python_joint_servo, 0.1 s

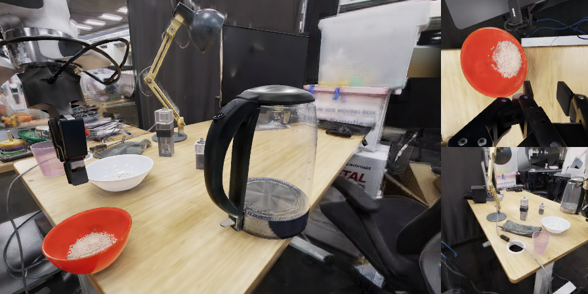R joints -1 -17 -7 -167 -31 142 34, 304 -82 102, -10 -27 -96, 28 92 -29, 34. Camera 126 -435 268, 85 43 -32, 46 -89 2
arm.servo_j([-0.009, -0.298, -0.130, -2.909, -0.540, 2.479, 0.596])
arm.gripper.move(0.034)

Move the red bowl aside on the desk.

arm.servo_j([-0.056, -0.332, -0.155, -2.963, -0.607, 2.519, 0.596])
arm.gripper.move(0.035)
